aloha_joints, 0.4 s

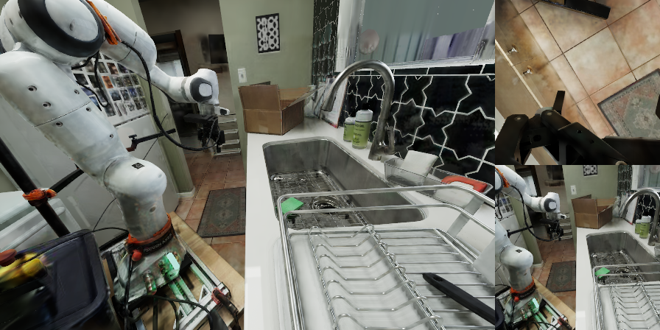R joints 11 -18 10 -139 8 115 4, 368 168 328, -18 2 -98, -21 98 6, 88. Camera -49 -553 627, 59 68 -44, 71 -70 -12
[0.197, -0.308, 0.174, -2.431, 0.140, 1.999, 0.066, 1.00]

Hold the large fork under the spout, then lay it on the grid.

[0.174, -0.217, 0.120, -2.357, 0.089, 2.022, -0.093, 1.00]
